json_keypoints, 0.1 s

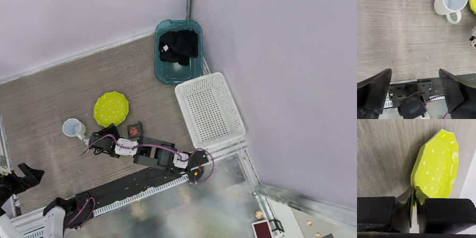R 305 -2 37, 67 24 -70, 73 -7 67, 3. L 176 319 221, 58 -16 -80, -2 -98 18, 87. Camera 9 -263 1107, 19 -7 -98, -35 -94 0
{"right": {"points": [224.7, -31.3, 120.8, 296.5, -1.1, 28.7, 313.5, -2.8, 44.4]}, "left": {"points": [106.0, 337.2, 316.9, 175.1, 266.1, 230.8, 177.2, 371.0, 211.9]}}

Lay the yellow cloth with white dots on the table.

{"right": {"points": [237.0, -21.2, 111.5, 311.9, 24.3, 28.9, 326.0, 22.2, 42.9]}, "left": {"points": [105.9, 337.2, 316.8, 174.9, 266.0, 230.8, 177.1, 370.9, 211.8]}}
